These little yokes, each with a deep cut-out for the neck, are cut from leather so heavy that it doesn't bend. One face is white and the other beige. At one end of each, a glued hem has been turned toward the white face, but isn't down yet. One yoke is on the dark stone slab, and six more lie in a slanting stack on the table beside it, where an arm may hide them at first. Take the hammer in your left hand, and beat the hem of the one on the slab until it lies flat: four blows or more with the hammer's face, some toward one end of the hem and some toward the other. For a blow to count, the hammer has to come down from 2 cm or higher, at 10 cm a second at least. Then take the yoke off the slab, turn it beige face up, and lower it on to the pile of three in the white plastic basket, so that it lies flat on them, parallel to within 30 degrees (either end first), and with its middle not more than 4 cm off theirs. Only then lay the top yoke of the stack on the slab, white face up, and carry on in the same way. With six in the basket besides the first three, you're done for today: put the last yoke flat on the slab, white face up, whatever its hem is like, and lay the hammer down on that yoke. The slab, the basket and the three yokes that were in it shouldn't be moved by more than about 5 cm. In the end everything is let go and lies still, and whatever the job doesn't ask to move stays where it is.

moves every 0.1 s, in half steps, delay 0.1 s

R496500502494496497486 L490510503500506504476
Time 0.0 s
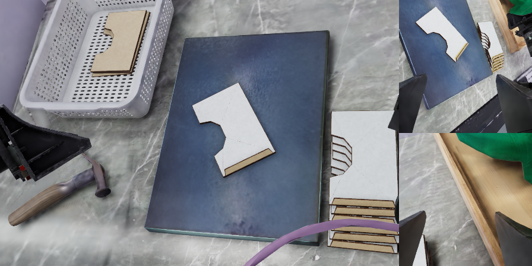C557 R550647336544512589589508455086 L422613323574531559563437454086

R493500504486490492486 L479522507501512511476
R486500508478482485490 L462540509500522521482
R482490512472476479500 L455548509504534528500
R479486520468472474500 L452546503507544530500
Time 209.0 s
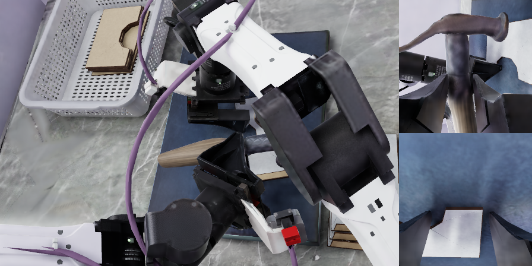C557 R467666353471596498497501600072 L478637321559529576500593464030

L509518509497498506490
L504518507497498506490
L502518508498498505490
L502518508498498505490
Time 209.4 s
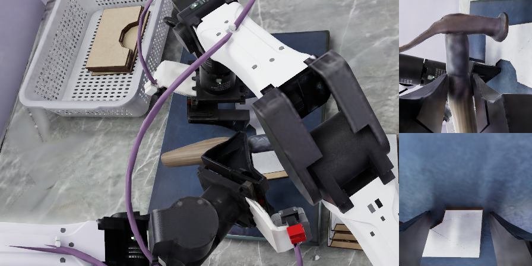C557 R467666353471596498497501600072 L478637321559530575500593463030

L502516508
L501514506
L500508504
hold
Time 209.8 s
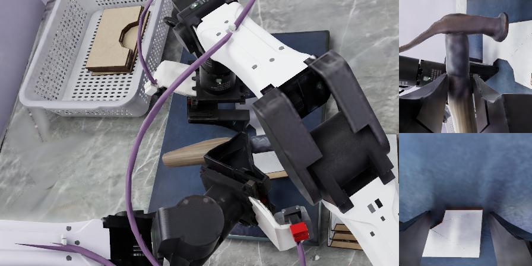C557 R467666353471596498497501600072 L479640322557532576498593462030

hold
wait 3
L480504497493498499490
L460508494484496500490
L431514490473494496490
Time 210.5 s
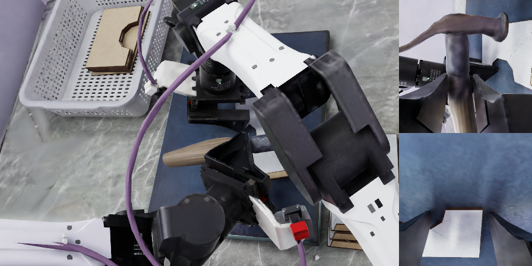C557 R467666353471596498497501600072 L478641322557534575498592460030

L406514487466492496490
L406516485468492495490
L402528483465490499490
L400542479460492501490
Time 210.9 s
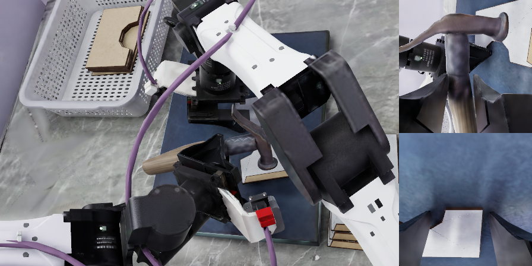C557 R467666353471596498497501600072 L467638322556540572506585448030

L402548478462492505490
L395548478459492504490
L395548475458492502490
L402550474459494504490
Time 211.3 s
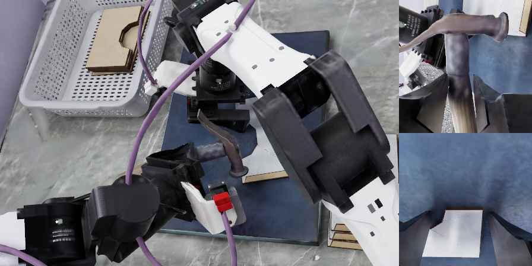C557 R467666353471596498497501600072 L454640321554551567511574434030

L399552473459494504490
L400554470457496505490
L406554469460496506490
L403554473457496505490
